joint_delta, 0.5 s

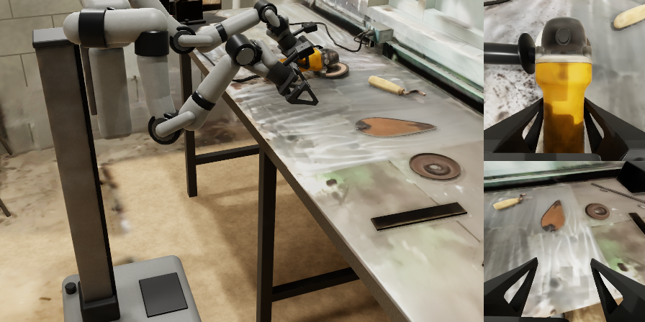R joints 1 12 27 -144 40 89 19, 524 -319 148, 80 -14 -59, -18 -98 0, 89. L joints -26 -19 8 -82 -12 74 0, 697 125 50, 59 -1 -80, 1 -100 2, 59. Torso joints 703. Base. Camera -73 -1602 786, 26 82 -52, 95 -30 0

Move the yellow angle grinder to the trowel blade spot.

R500500500500500500500499 L484501498487500500500459 B500500500
